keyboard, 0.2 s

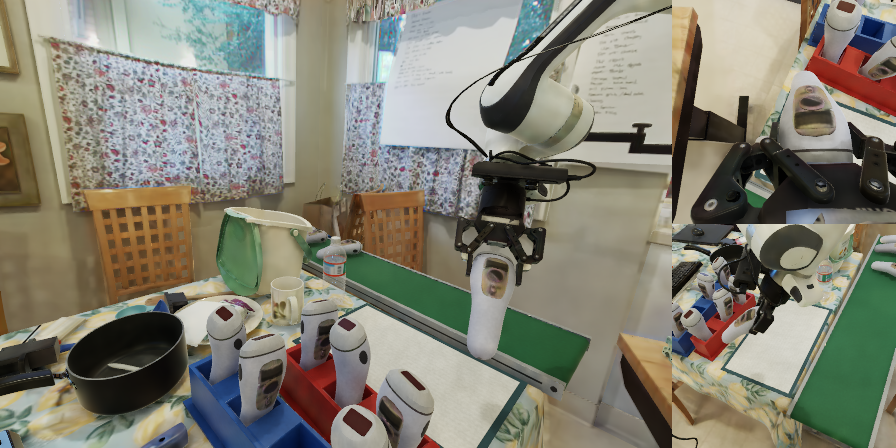R 275 228 511, -22 83 -51, -92 -1 39, 69. Camera 471, 1 27 96, 100 -4 0

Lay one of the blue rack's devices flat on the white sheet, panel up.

> d6 f44 w5 k7 e8 j5 x40
